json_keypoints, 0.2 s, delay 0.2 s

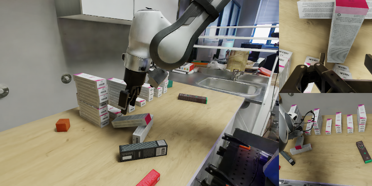R 516 201 100, 21 4 -98, -32 95 -3, 72. Camera 135 569 365, 62 -70 -35, -75 -66 2
{"arm": {"points": [490.0, 195.7, 217.0, 530.6, 157.0, 101.3, 500.7, 244.3, 98.4]}}

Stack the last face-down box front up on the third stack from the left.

{"arm": {"points": [489.1, 196.7, 213.7, 530.3, 154.9, 99.2, 501.7, 243.3, 94.4]}}
